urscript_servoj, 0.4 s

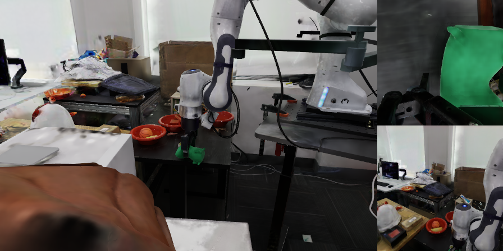R joints 31 59 -1 -114 -2 174 20, 461 276 28, 0 0 -100, -19 98 0, 88. Camera 5 1104 558, 45 -80 -39, -87 -49 0
servoj([0.5371, 1.0249, -0.0105, -1.9828, -0.0388, 3.0308, 0.3533])
rq_move(0)

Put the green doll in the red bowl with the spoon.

servoj([0.5317, 1.0249, -0.0086, -1.9828, -0.0477, 3.0308, 0.3291])
rq_move(126)
